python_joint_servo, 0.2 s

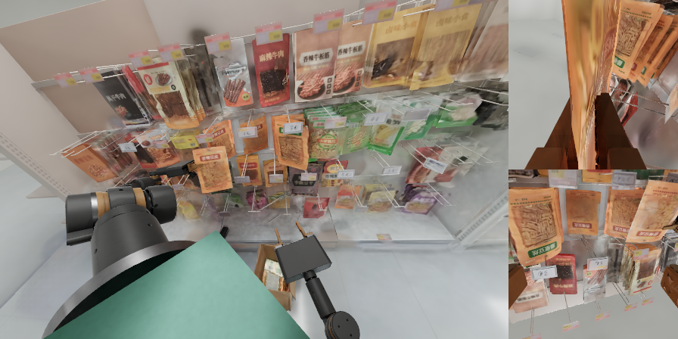R joints 111 -126 43 59 76 -9 -92, 378 271 800, 45 89 5, -89 45 -1, 72. L joints -70 -33 72 -38 11 -111 100, 331 777 878, 69 -72 9, 69 62 -37, 4. Base. Head 49 43. Camera 126 40 1356, 45 64 -62, 73 -66 -16
right.servo_j([1.931, -2.196, 0.758, 1.029, 1.329, -0.161, -1.614])
right.gripper.move(0.072)
left.servo_j([-1.229, -0.568, 1.258, -0.661, 0.199, -1.930, 1.748])
left.gripper.move(0.004)
base.move(0.000, 0.000, 0.000)
head.move(0.851, 0.751)

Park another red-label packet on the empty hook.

left.servo_j([-1.247, -0.549, 1.275, -0.639, 0.190, -1.959, 1.736])
left.gripper.move(0.002)
head.move(0.849, 0.752)
